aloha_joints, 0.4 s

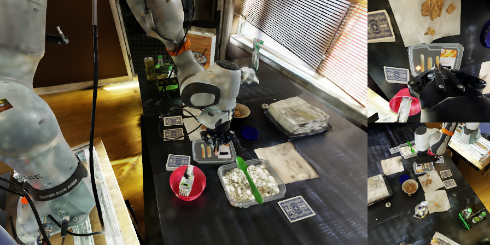R joints 20 29 -24 -134 27 156 95, 497 -69 26, -1 0 -100, 85 -52 -1, 9. Camera 143 -413 572, 40 65 -65, 84 -54 -2
[0.352, 0.506, -0.425, -2.331, 0.475, 2.730, 1.665, 0.10]

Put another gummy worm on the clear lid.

[0.339, 0.525, -0.413, -2.313, 0.492, 2.742, 1.644, 0.10]
